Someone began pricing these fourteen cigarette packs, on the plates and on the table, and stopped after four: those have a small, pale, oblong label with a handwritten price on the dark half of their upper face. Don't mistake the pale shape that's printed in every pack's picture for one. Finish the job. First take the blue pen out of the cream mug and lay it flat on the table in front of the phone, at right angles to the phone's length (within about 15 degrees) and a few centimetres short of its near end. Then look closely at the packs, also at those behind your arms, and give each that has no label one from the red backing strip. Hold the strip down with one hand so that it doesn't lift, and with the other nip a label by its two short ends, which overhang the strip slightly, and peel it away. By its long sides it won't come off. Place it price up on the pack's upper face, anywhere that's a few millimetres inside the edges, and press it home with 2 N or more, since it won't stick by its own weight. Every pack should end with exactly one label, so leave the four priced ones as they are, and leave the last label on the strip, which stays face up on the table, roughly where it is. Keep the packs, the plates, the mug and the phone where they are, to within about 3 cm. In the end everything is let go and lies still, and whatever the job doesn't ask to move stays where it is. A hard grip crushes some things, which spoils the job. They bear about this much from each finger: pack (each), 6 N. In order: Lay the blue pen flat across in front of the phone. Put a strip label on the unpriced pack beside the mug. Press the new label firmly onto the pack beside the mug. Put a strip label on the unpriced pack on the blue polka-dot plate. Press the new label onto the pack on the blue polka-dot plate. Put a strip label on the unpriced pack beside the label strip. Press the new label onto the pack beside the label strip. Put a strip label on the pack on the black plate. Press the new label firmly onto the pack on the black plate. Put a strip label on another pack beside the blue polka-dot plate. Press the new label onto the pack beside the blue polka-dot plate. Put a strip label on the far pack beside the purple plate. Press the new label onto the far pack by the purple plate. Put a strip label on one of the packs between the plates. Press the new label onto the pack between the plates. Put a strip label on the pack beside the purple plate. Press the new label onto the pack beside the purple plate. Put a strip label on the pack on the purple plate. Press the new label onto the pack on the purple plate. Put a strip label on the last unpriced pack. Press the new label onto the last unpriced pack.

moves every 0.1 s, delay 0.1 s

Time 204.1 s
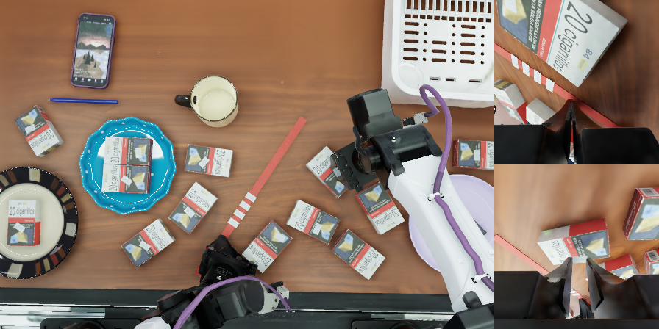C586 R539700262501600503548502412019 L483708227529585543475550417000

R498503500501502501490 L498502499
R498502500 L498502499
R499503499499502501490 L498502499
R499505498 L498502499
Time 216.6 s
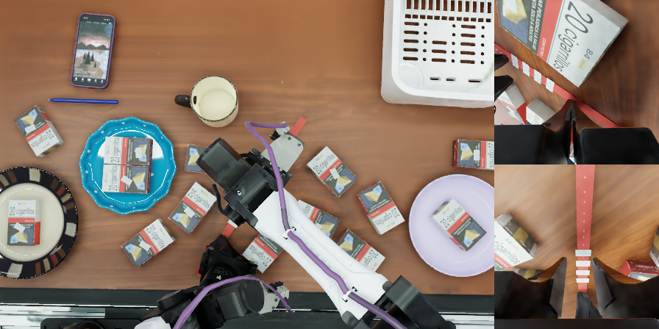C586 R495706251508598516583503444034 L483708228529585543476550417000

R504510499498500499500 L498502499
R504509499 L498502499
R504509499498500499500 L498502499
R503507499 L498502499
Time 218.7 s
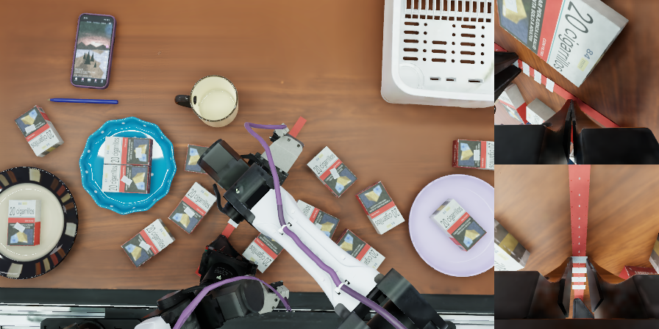C586 R496709250509599514583500444019 L483708228529585544476550417000

R499495502501500501491 L498502498
R500492504502500502490 L498502498
R500489506502500502490 L498502499
R500486507503500503490 L498502499
R500483509504500503490 L498502498
R500479511505500504490 L498502498
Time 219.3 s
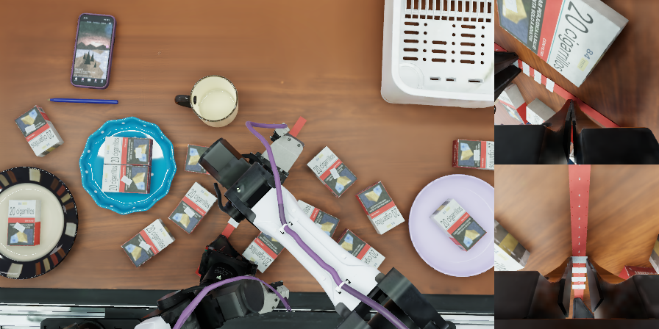C586 R496709250508599513583500445019 L483708228529585544476550417000

R500474512506500504490 L498502498
R500469512506501504490 L498502499
R500463512506501503490 L498502499
R500463511506501503490 L498502498
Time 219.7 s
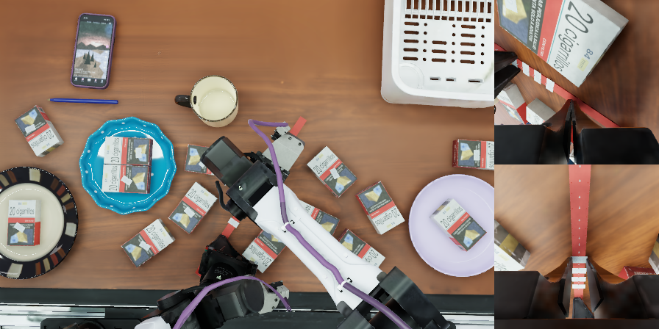C586 R496708250507599512583501445019 L483708228529585544476550417000

R500465512507501503490 L498502498
R500469511507501503490 L498502498
R499472510506500503490 L498502499
R499474509506500502490 L498502498
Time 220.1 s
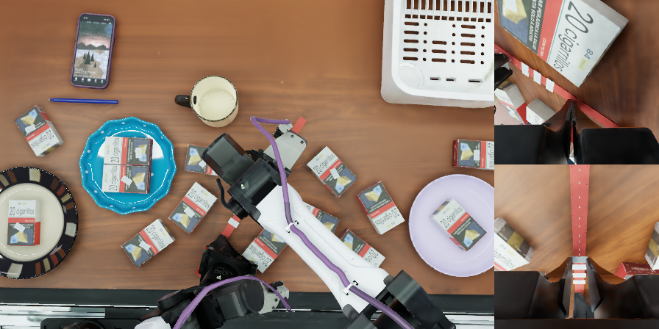C586 R497706251507599513583501444019 L483708228529585544476550417000

R498474508506500502490 L498502498
R498476508506500502490 L498502498
R499483507505500502490 L498502499
R501493504 L498502498
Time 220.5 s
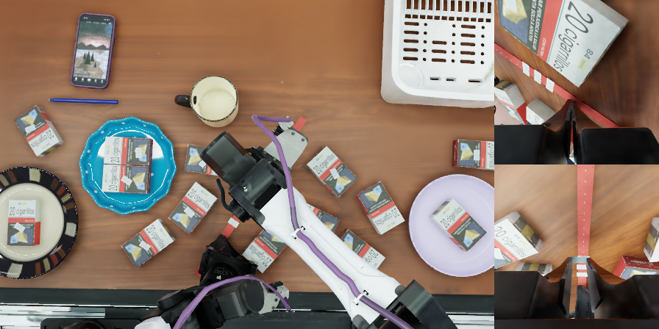C586 R496699253504598518583507444019 L483708228529585544476550417000

R502502501 L498502498
R502506500 L498502499
R501506499 L498502499
R501506499 L498502498
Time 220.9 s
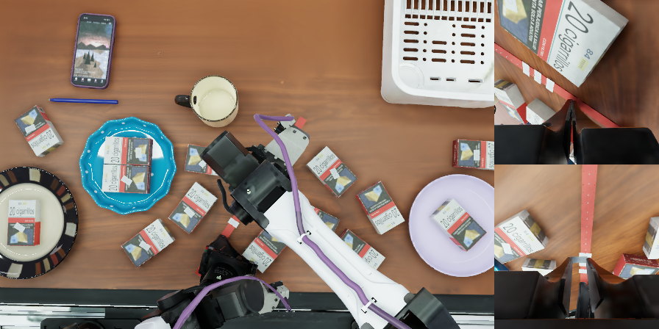C586 R496698253504598519583507445019 L483708228529585544476550417000

R501506499 L498502498
R501506499 L498502498
R501505499 L498502498
R500505499 L498502498
R500505498 L498502498
R500505498 L498502498
R504497498 L498502498
R508490498 L498502498
R520483496498500499490 L498502498
R532477495497500500490 L498502499
R542477493 L498502499
R546475492498499503490 L498502498
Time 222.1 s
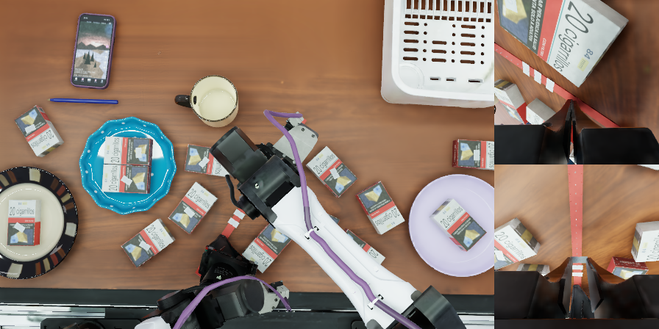C586 R504697254508598516582503443019 L483708228529585544476550417000

R544479491498497504490 L498502498
R540483491498496505490 L498502499
R539488491498496505490 L498502499
R537490491499496506490 L498502499
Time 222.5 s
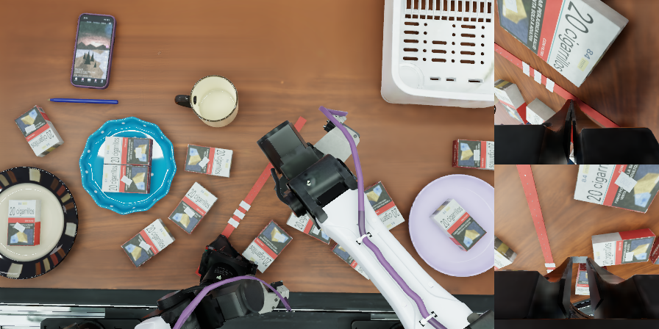C586 R521694252508599513582501442019 L483708228529585544476550417000

R536489494500496506490 L498502499
R536488495500495506490 L498502498
R535489496500495506490 L498502499
R536491495500495506490 L498502499
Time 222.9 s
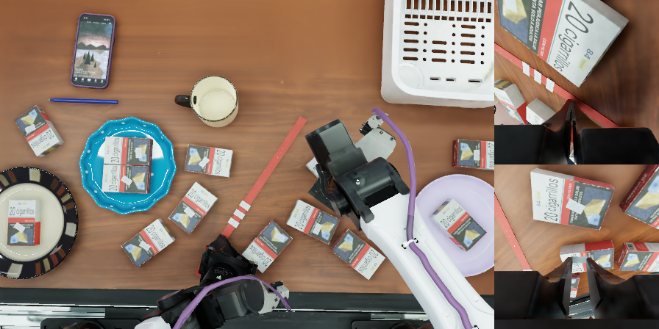C586 R535693250507599510582500442019 L483708228529585544476550417000

R536492494500495506490 L498502499
R536492495500495506490 L498502498
R536493496500494506490 L498502498
R535495496501494506490 L498502498
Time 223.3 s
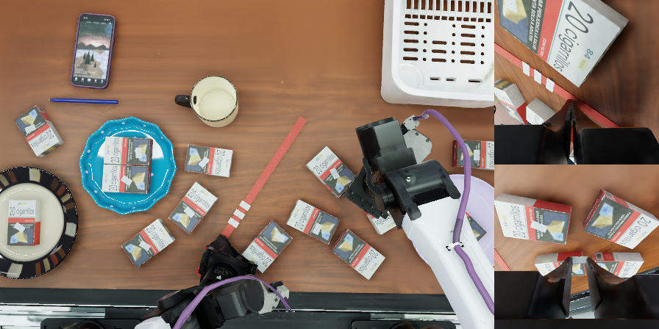C586 R549693249506600507582500442019 L483708228529585544476550417000

R522495496501494505490 L498502499
R515498497502494505490 L498502499
R510500499503495505490 L498502498
R506501499503496505490 L498502499
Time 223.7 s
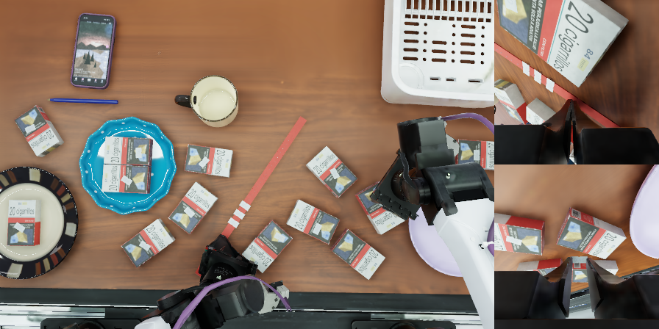C586 R558695248504600505583499445019 L483708228529585544476550417000

R505502501503498505490 L498502499
R501503503504497505490 L498502498
R497505504504497504490 L498502498
R496507503503498504490 L498502498
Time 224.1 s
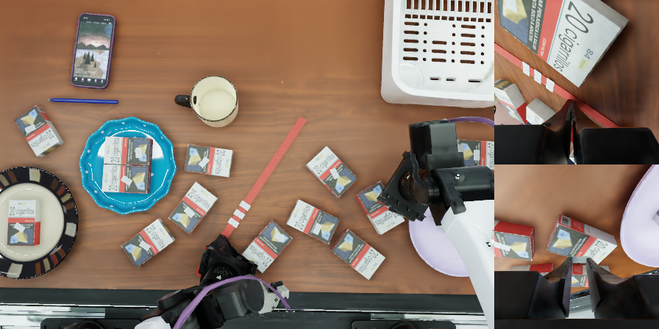C586 R562698247504600505584499446019 L483708228529585544476550417000

R494504504503499504490 L498502498
R493504503502499504490 L498502498
R493506501500499504490 L498502498
R494507499499500504490 L498502498
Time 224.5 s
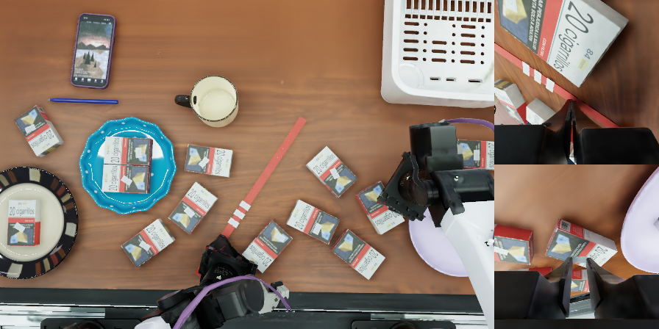C586 R562699247504600506584500446019 L483708228529585544476550417000

R494508498498500504490 L498502499
R494508498497500504490 L498502499
R494507498497500504490 L498502499
R494506498497500504490 L498502498
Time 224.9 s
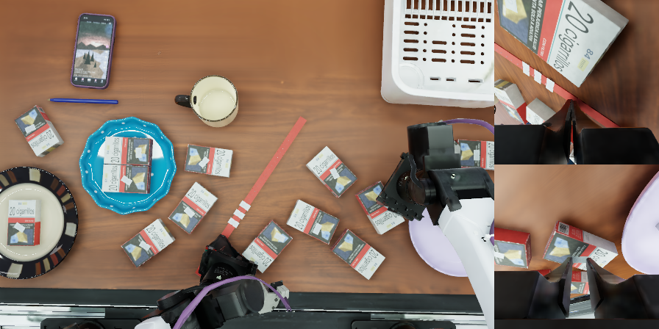C586 R562701247504600503584499446019 L483708228529585544476550417000

R494504499499500504490 L498502498
R494502500500500504490 L498502498
R494501501500500504490 L498502498
R494501500500500504490 L498502498
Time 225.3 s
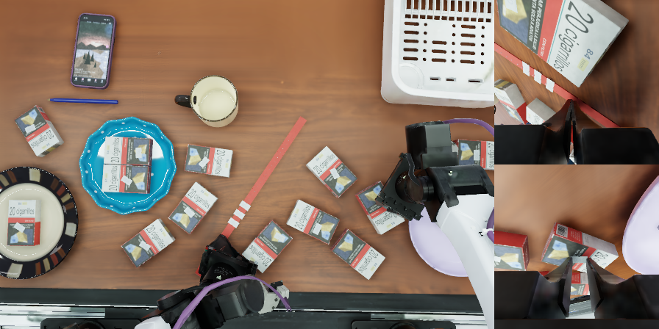C586 R562702246504600502584498446019 L483708228529585544476550417000

R494501500500500504490 L498502498
R494500500500500503490 L498502498
R496500500 L498502498
R497500499 L498502498
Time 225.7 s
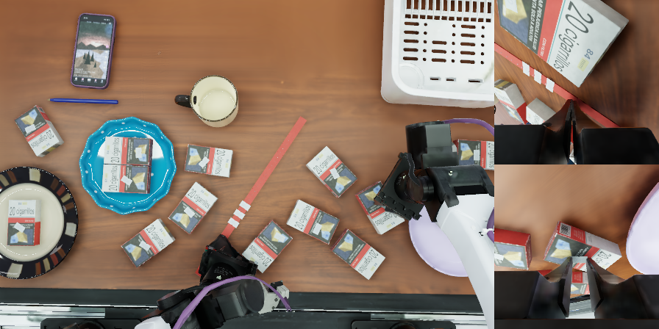C586 R561702247501600503584501446019 L483708228529585544476550417000

L498502499
L498502498
L498502498
L498502498
L498502498
R500500500500499500514 L498502498
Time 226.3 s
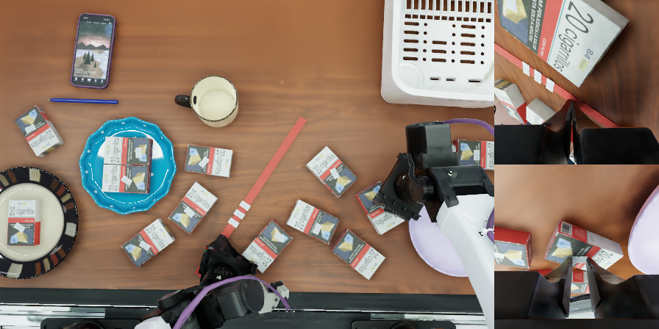C586 R560702246500600502584501446019 L483708228529585544476550417000

R500500500500500500511 L498502499
R500496502502500500509 L498502498
R500492503504500500500 L498502498
R500492503503500500500 L498502498
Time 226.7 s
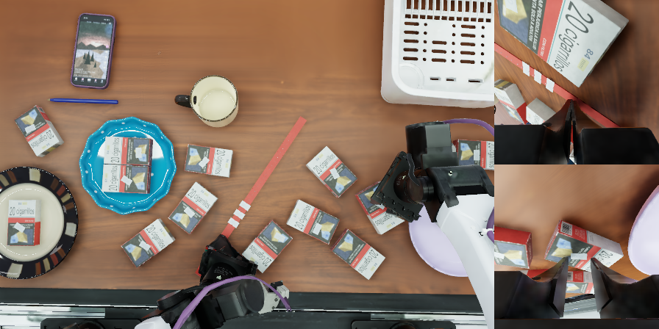C586 R560702246500600502584501446030 L483708228529585544476550417000

R500492503503500500500 L498502498
R500492503503500500500 L498502499
R500492503503500500500 L498502499
R500492503503500500500 L498502498
R500492503503500500500 L498502498
R500493503 L498502498
R500496502 L498502499
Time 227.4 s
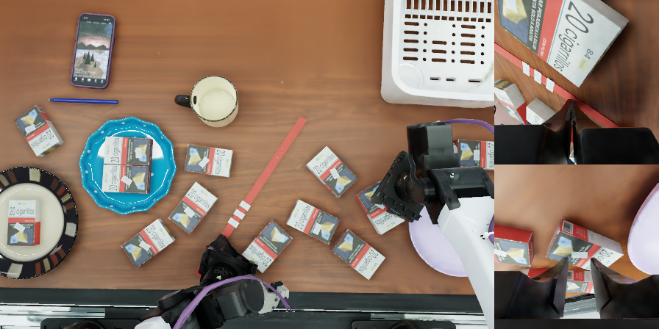C586 R560700247500600505584502446030 L483708228529585544476550417000

L498502498
L498502498
L498502498
L498502498
L498502498
R501501503501500500470 L498502498
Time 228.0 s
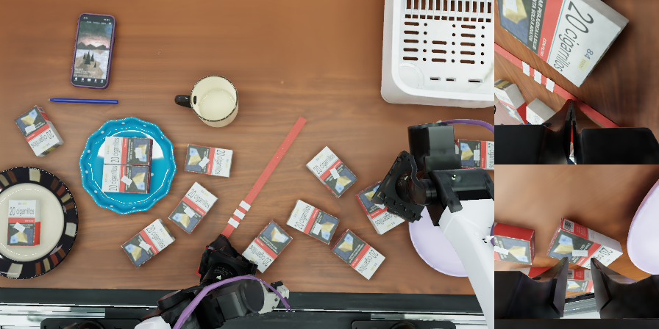C586 R560700247500600505584503446030 L483708228529585544476550417000

R501503506502500500470 L498502498
R501505504501500500481 L498502498
R501508502499499500500 L498502498
R501510500 L498502498
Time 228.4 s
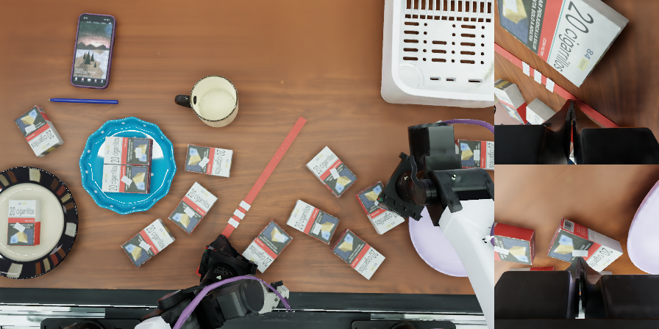C586 R560700247500600505584503446000 L483708228529585544476550417000

R501513499497500500500 L498502498
R501515497496500500500 L498502499
R501515497496500500500 L498502498
R501513497497500500500 L498502498
R501510498 L498502498
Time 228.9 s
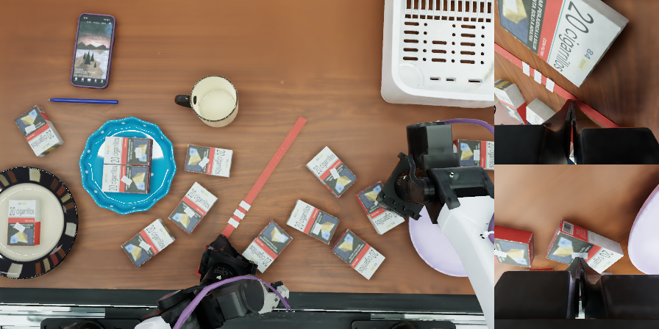C586 R560701247500600504584502446000 L483708228529585544476550417000

R501510498 L498502498
R501510498 L498502498
R501510498 L498502498
R501509497 L498502499
R501507497 L498502498
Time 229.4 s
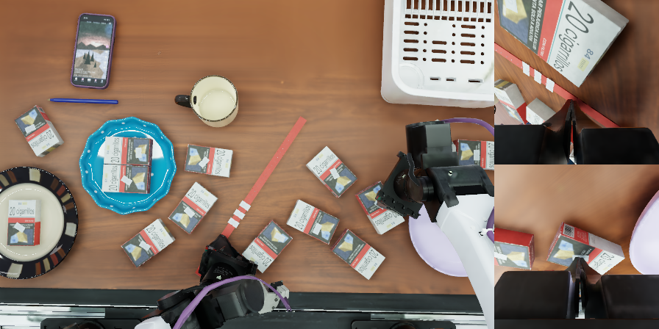C586 R560703247500600503584502446000 L483708228529585544476550417000

R501504497 L498502498
R501503497 L498502498
R501503497 L498502498
R501502497 L498502498
R501502497 L498502498
R501502497 L498502498
R500502497 L498502498
R500502497 L498502498
R500501497 L498502498
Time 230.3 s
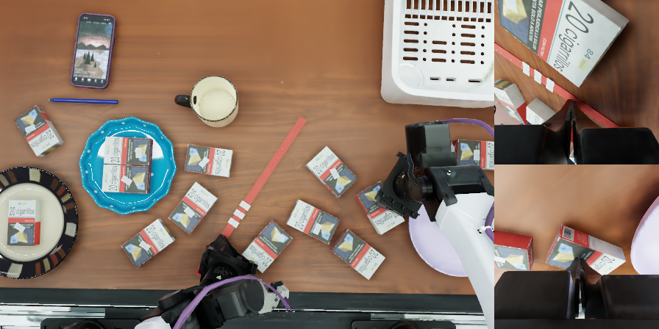C586 R560704247500600503584502446000 L483708228529585544476550417000

R500501497 L498502498
R500501497 L498502498
R500501497 L498502498
R500501497 L498502498
R500501498 L498502498
R500501497 L498502498
R500501498 L498502498
R500491501503499500500 L498502498
R500481505507499500500 L498502498
R500469506508500500500 L498502498
R500457506509500500500 L498502498
R496453507508500500500 L498502498
R491451511509500500500 L498502498
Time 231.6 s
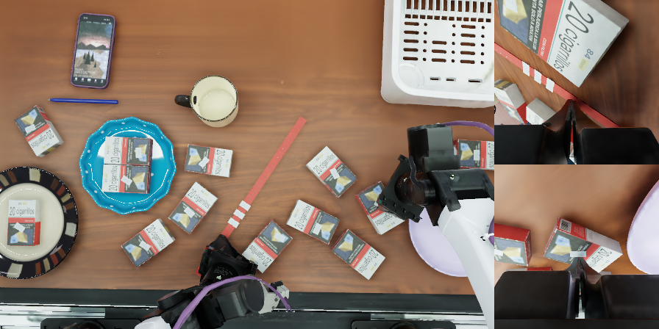C586 R560699245500600503584502446000 L483708228529585544476550417000

R478456514510500500500 L498502498
R466464511510501500500 L498502498
R456470509509502500500 L498502498
R453474510510504499500 L498502498
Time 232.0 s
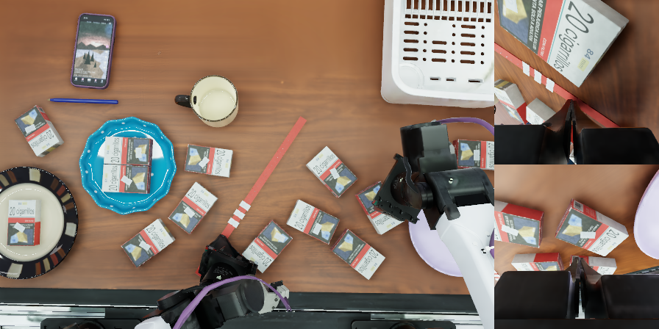C586 R553694245499600504586502450000 L483708228529585544476550417000

R454475514511506499500 L498502498
R454477515511506499500 L498502498
R454479515511507500500 L498502498
R454482514509507500500 L498502498
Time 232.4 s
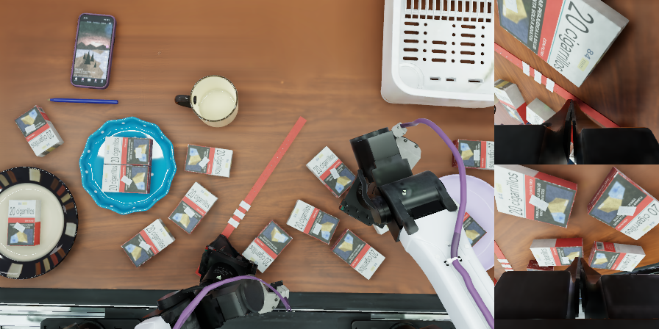C586 R539692244500600507587503450000 L483708228529585544476550417000

R453484513509507500500 L498502498
R452485513509507500500 L498502498
R451485513509507500500 L498502498
R451484513509507500500 L498502498
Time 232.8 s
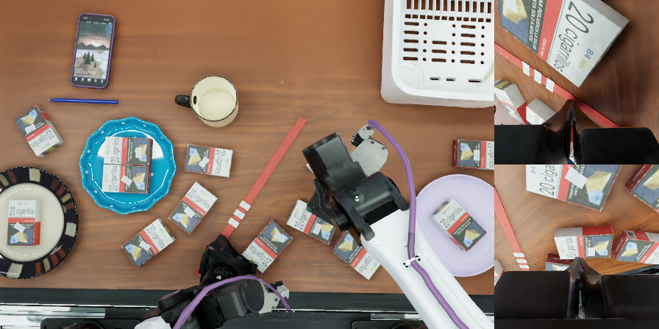C586 R525693244502600508586502449000 L483708228529585544476550417000

R451485513509507501500 L498502498
R451486512509506501500 L498502498
R452488511509506501500 L498502498
R452490511508506501500 L498502498
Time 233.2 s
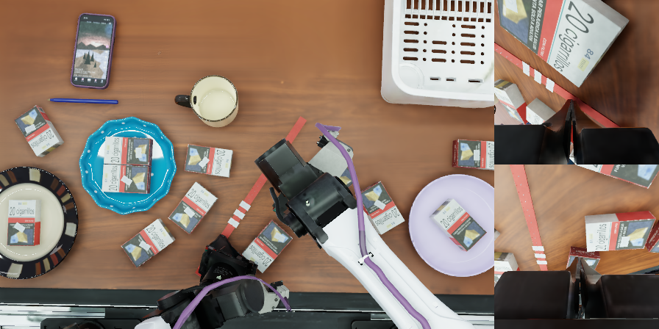C586 R512694244504599510586502448000 L483708228529585544476550417000

R454493511508506501500 L498502498
R458495511508506502500 L498502498
R466493511508505502500 L498502498
R471493511508505502500 L498502498
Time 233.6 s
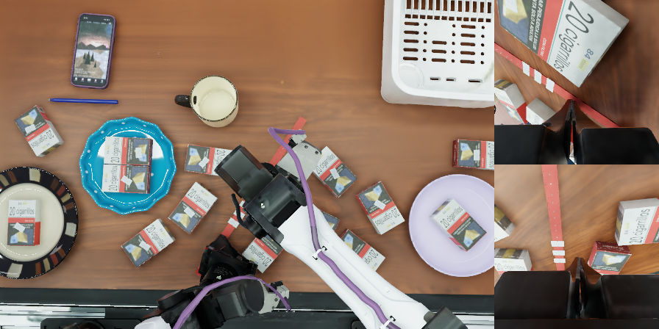C586 R501698243506599510585500447000 L483708228529585544476550417000

R474491513509504503500 L498502498
R475491513509504503500 L498502498
R478489513509503504500 L498502498
R479488514509503504500 L498502498
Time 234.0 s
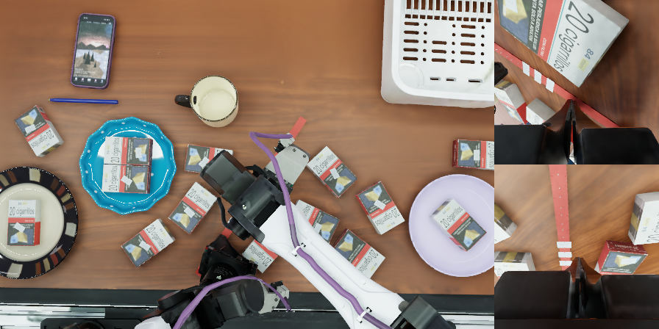C586 R497701243508599510584499446000 L483708228529585544476550417000

R481488514509502505500 L498502498
R481489514509502505500 L498502498
R482488514509502505500 L498502498
R484490513508502504500 L498502498
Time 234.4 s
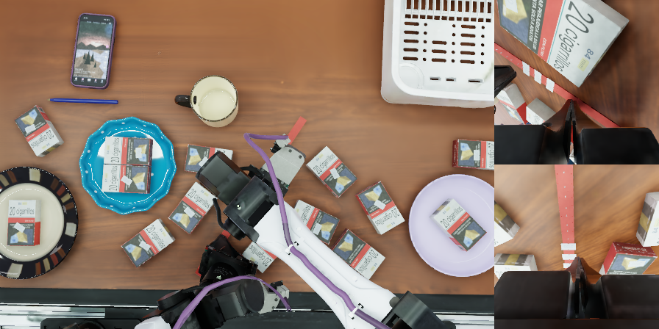C586 R496703244507599512584500445000 L483708228529585544476550417000

R486492512508502504500 L498502498
R487490511507502503500 L498502498
R488488511507502503500 L498502498
R489488510507501503500 L498502498
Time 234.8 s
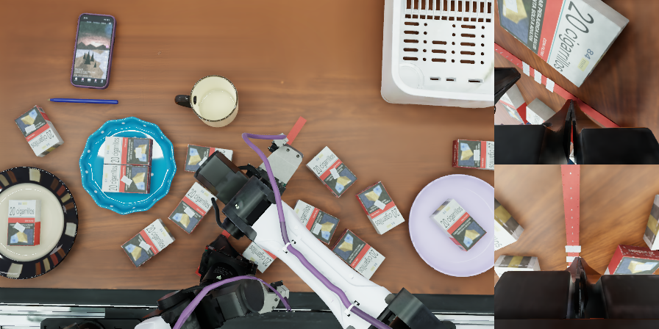C586 R495704244507599512583501445000 L483708228529585544476550417000

R489487510507501503500 L498502498
R489486510507501503500 L498502498
R489486509507501503500 L498502498
R490486509507501503500 L498502498
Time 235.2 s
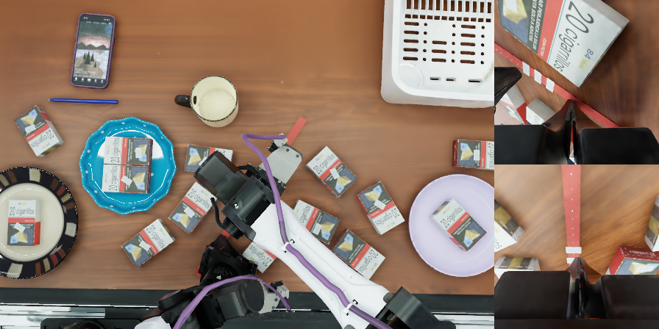C586 R494704244507599513583501445000 L483708228529585544476550417000

R490486508506501503500 L498502498
R493487508505501503500 L498502498
R496489506503501503500 L498502498
R498492503 L498502498
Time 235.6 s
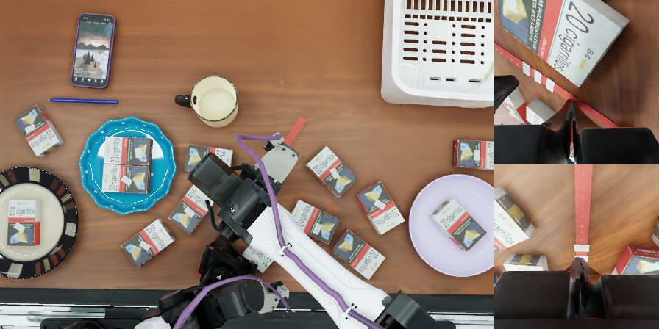C586 R492703246506598517583505444000 L483708228529585544476550417000

R500494501 L498502498
R500494500 L498502498
R500495500 L498502498
R500497500 L498502498
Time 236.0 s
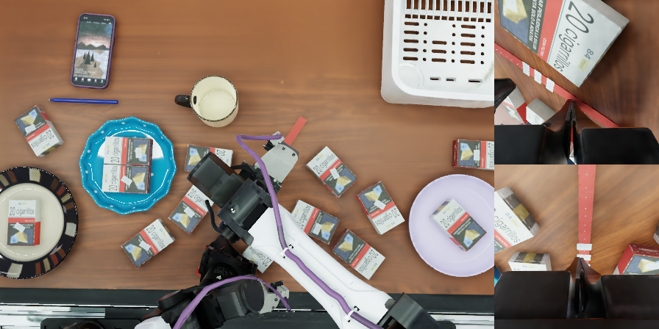C586 R492701247504598519583507444000 L483708228529585544476550417000

L498502498
R501503499 L498502498
R501503499 L498502498
R501503498 L498502498
R501503498 L498502498
R501503498 L498502498
R501503498 L498502498
R501503498 L498502498
R501503498 L498502498
R502508500498499499535 L498502498
R503513501498499498535 L498502498
